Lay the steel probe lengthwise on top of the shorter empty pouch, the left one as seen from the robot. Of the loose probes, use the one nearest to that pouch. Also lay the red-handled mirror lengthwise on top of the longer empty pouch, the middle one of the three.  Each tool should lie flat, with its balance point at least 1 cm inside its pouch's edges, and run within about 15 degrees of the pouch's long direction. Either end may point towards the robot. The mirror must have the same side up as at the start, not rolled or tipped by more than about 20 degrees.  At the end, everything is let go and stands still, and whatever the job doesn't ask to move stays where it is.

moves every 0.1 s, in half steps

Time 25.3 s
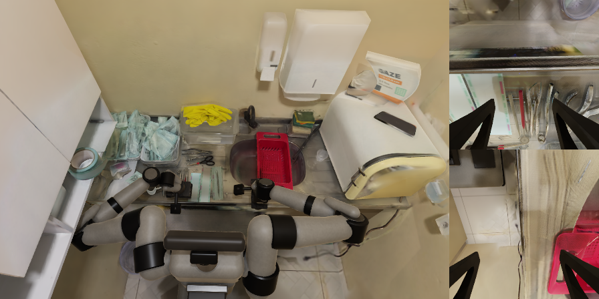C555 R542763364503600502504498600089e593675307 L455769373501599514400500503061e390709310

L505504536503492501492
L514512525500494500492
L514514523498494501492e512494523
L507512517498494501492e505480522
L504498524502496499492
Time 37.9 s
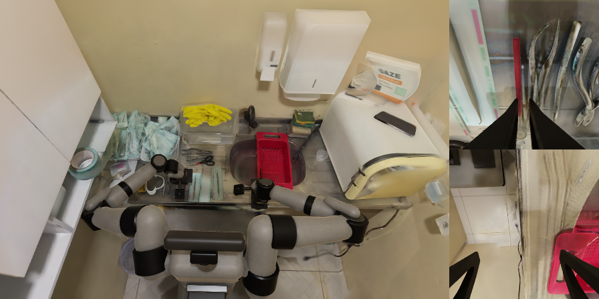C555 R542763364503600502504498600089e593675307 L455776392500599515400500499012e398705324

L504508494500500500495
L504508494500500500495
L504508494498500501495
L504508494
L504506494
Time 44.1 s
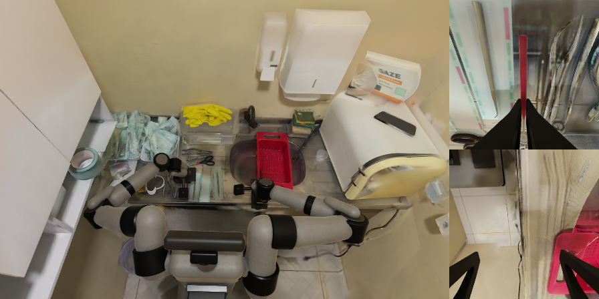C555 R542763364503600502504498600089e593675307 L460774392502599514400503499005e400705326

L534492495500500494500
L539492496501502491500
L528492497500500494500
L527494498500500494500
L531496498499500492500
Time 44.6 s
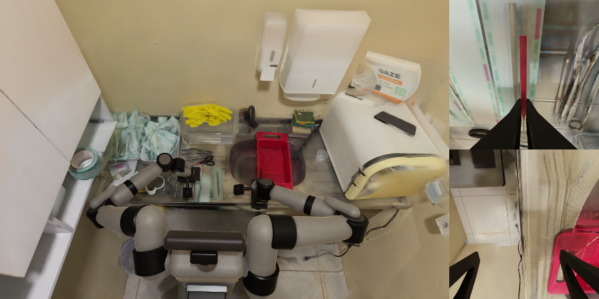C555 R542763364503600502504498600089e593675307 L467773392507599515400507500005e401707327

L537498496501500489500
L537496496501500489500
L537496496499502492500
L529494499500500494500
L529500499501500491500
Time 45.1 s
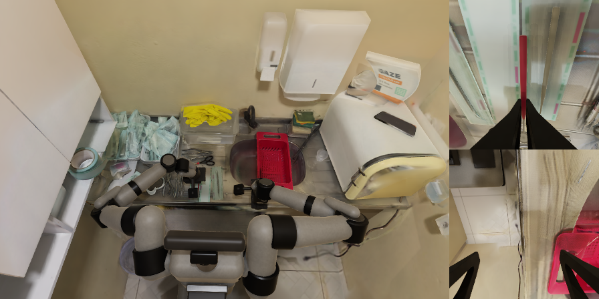C555 R542763364503600502504498600089e593675307 L474773391515598514401515502005e403710328

L529506499499500492500
L533508498499500492500
L534506500501500491500
L531510498501500491500
L523506499500500494500
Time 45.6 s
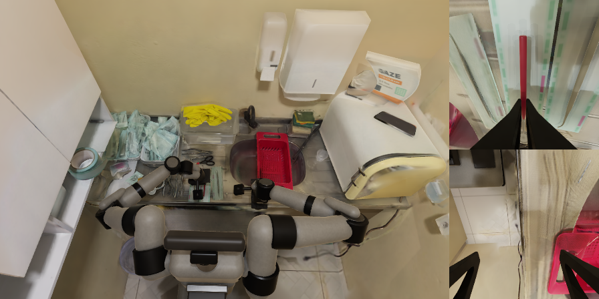C555 R542763364503600502504498600089e593675307 L482775390522597514402522503005e405714328

L511506501
L501510502
L500510500
L500508500
L503502501500498500514
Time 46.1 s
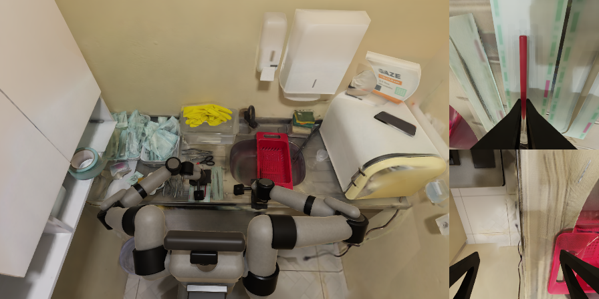C555 R542763364503600502504498600089e593675307 L482776390522596514403522503007e406715328

L503502501500498500510
L500500500500500500506
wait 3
L501488502
L502478506
L504470505
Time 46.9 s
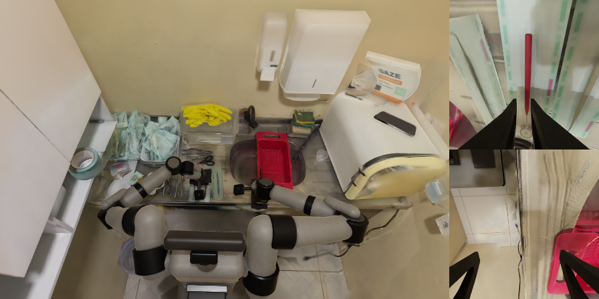C555 R542763364503600502504498600089e593675307 L483775390523596513403523503015e406715328

L500472506
L505476509500498500524
L510474511500498500524e507500508
L513468515500500500514
L515468514
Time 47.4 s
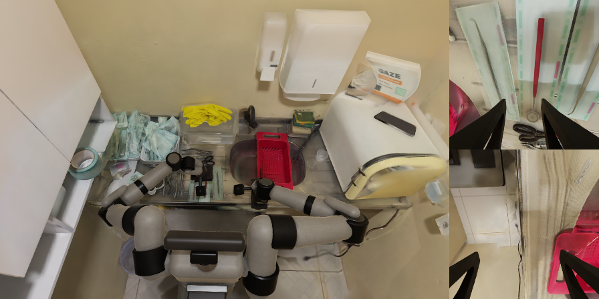C555 R542763364503600502504498600089e593675307 L485769392523596513403523502038e407713331

L513470513
L513470513
L513472513
L507482508
L501492504
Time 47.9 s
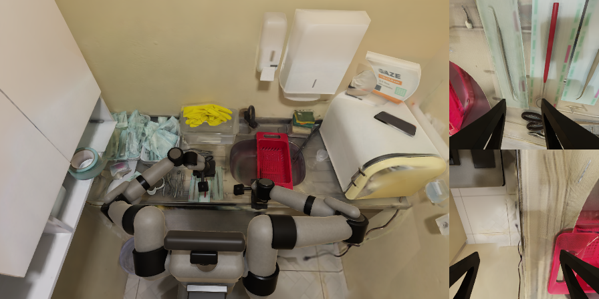C555 R542763364503600502504498600089e593675307 L487764395523596513403523503038e409711333

L498496501
L498496501
L500496500
hold
hold
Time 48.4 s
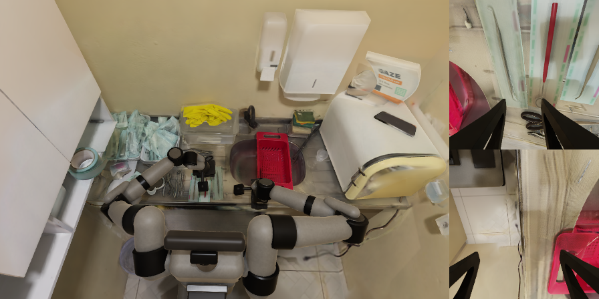C555 R542763364503600502504498600089e593675307 L487764395523596513403523502038e409711333

hold
hold
hold
hold
hold
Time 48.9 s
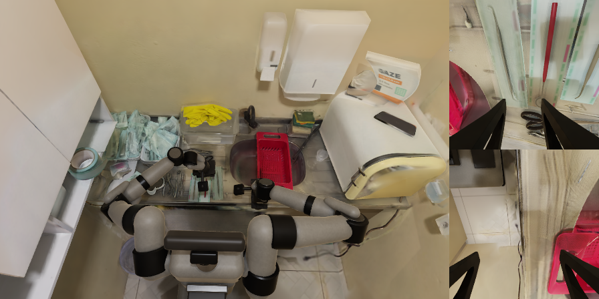C555 R542763364503600502504498600089e593675307 L487764395523596513403523502038e409711333

hold
hold
hold
hold
hold
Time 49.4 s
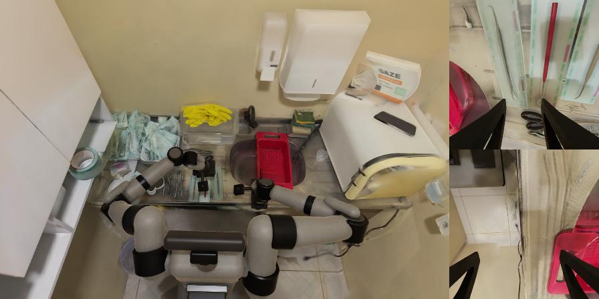C555 R542763364503600502504498600089e593675307 L487764395523596513403523502038e409711333

done
